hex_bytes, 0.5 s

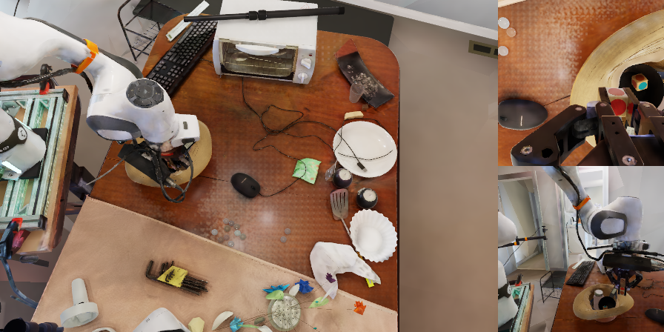R -205 887 427, -1 100 2, -82 -2 57, 19. Camera 1078, 0 90 43, 100 0 0

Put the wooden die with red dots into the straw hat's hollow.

6C297E80F7FE7EE5EAFFF
